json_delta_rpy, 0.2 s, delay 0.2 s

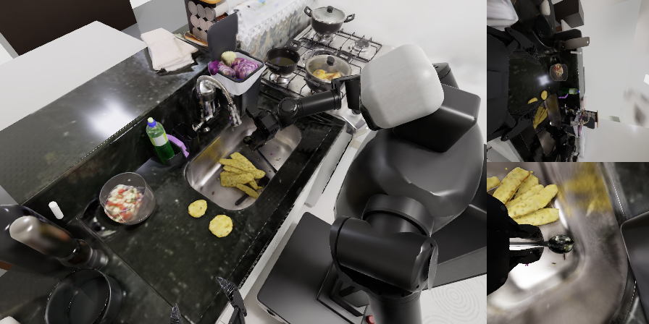R 508 -211 -134, 27 -12 -96, -40 -92 0, 15. L 265 437 225, 88 -39 -27, -40 -92 1, 92. Camera 125 451 822, 33 -48 -81, -83 -56 -1

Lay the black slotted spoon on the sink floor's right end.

{"right": {"position": {"x": -0.1, "y": -0.5, "z": -6.2}, "grip": 0.00}}
